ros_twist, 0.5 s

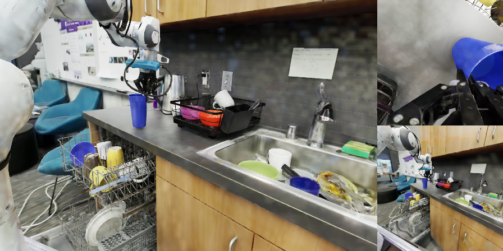R 736 122 143, -2 7 -100, -13 99 7, 4. Camera -154 -398 318, 91 31 -28, 34 -94 3

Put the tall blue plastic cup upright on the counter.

twist: {linear: {x: -0.001, y: 0.000, z: -0.016}, angular: {x: 0.00, y: 0.00, z: 0.00}}
gripper: {position: 0.000}
